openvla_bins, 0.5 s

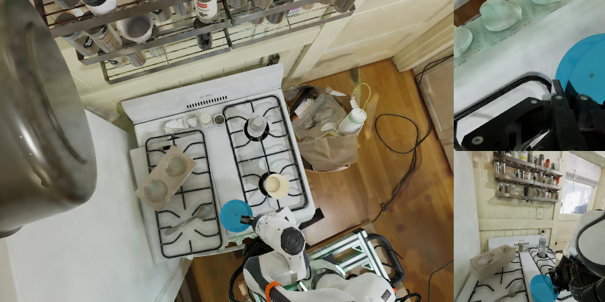R 90 252 1143, -24 5 97, -94 -25 -22, 4. Camera 1232, 0 -11 -99

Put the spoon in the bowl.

128 128 128 128 128 128 76
